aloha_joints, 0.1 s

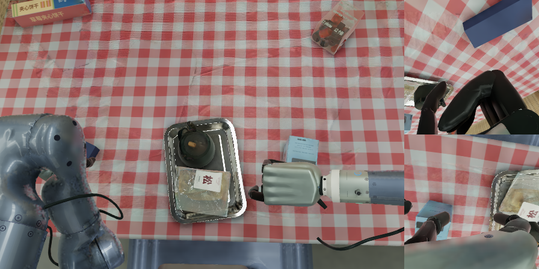R joints 63 -75 -28 -82 -119 76 -21, 262 -131 118, 15 10 -98, -13 99 8, 64, tips 3 89 128, -10 141 145, -16 91 88, -32 91 75, -50 89 66. L joints -91 -98 17 -121 -45 107 -16, 340 295 144, 42 -26 -87, 76 63 17, 74, tips 13 81 129, 27 142 141, 27 87 81, 43 82 71, 59 85 60. Camera 135 -27 873, 31 7 -95, 3 -100 -6
[-1.592, -1.719, 0.302, -2.113, -0.782, 1.860, -0.287, 0.74, 0.013, 0.081, 0.129, 0.027, 0.142, 0.141, 0.027, 0.087, 0.081, 0.043, 0.082, 0.071, 0.059, 0.085, 0.060, 1.099, -1.304, -0.497, -1.425, -2.074, 1.325, -0.366, 0.65, 0.003, 0.089, 0.128, -0.010, 0.141, 0.145, -0.016, 0.091, 0.088, -0.032, 0.091, 0.075, -0.050, 0.089, 0.066]

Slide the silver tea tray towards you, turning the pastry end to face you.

[-1.592, -1.719, 0.302, -2.113, -0.782, 1.860, -0.287, 0.79, 0.013, 0.081, 0.129, 0.027, 0.142, 0.142, 0.027, 0.087, 0.081, 0.043, 0.082, 0.071, 0.059, 0.085, 0.060, 1.048, -1.229, -0.511, -1.441, -2.081, 1.409, -0.347, 0.81, 0.003, 0.085, 0.131, -0.010, 0.146, 0.145, -0.016, 0.091, 0.088, -0.032, 0.091, 0.075, -0.050, 0.089, 0.066]
